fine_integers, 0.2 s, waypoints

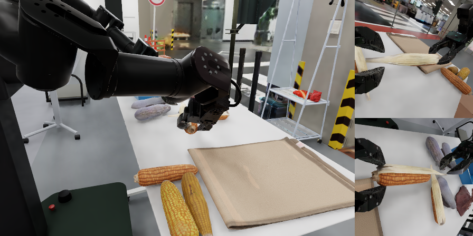R 431 -216 87, 3 71 -70, 96 -20 -17, 43. L 459 12 107, 36 -82 -44, -62 14 -77, 33. Camera 189 -874 426, 26 88 -40, 96 -28 0
43054,-21577,8712,-19530,-14726,-6515,4325,45947,1229,10663,11952,-23241,16304,3295

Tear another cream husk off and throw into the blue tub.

43057,-21573,8723,-19535,-14720,-6512,3248,46371,366,10091,12030,-23192,16306,3196
